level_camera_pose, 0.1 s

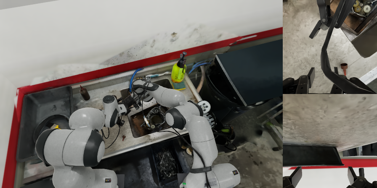R -211 1144 606, -80 37 -48, 51 -1 -86, 90. L -190 1132 491, 1 100 -1, 93 -1 -36, 43. Camera 1256, -1 83 56, 100 1 0
R447786402420537452551499414090 L452783373501600499593499464043

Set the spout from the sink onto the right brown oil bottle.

L458787364500600500596500473043
